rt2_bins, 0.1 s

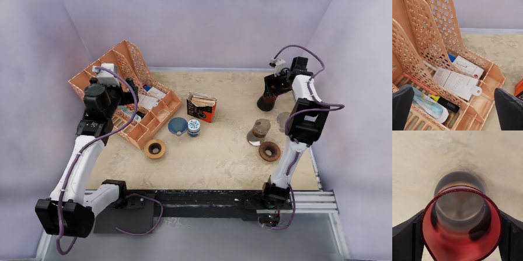R 512 -381 114, 57 28 -78, 42 -91 -2, 72. L 356 273 317, 98 -8 -20, -6 -100 7, 91. Camera -187 4 955, 49 -1 -87, 0 -100 1

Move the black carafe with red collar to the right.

0 128 128 128 128 128 128 103 128 128 128 128 128 128 0
